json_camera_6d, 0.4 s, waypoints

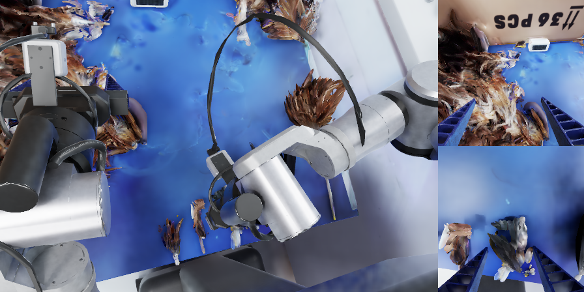R 24 137 706, -22 23 95, 86 -42 30, 69. L -234 -109 527, -21 -65 73, 97 -5 23, 103. Camera 711, 22 -23 -95
{"right": {"position": [0.024, 0.137, 0.706], "rotation": [-0.462, -0.881, 0.104, 0.859, -0.416, 0.298], "gripper": 0.069}, "left": {"position": [-0.234, -0.109, 0.527], "rotation": [0.112, -0.757, -0.644, 0.972, -0.053, 0.231], "gripper": 0.103}}

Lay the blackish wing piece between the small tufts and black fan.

{"right": {"position": [0.035, 0.123, 0.675], "rotation": [-0.462, -0.880, 0.105, 0.859, -0.416, 0.299], "gripper": 0.070}, "left": {"position": [-0.234, -0.109, 0.527], "rotation": [0.112, -0.757, -0.644, 0.972, -0.053, 0.231], "gripper": 0.103}}
